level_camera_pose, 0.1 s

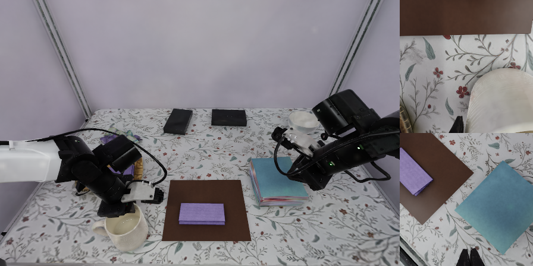R 218 403 319, -34 87 35, 71 0 70, 0. L -194 517 301, 18 97 13, -1 13 -99, 10. Camera 578, -1 64 77, 100 1 0
R555601330466587535571500570000 L452629325518597513499513401010

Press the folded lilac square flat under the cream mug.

L452622325518598513499513401000
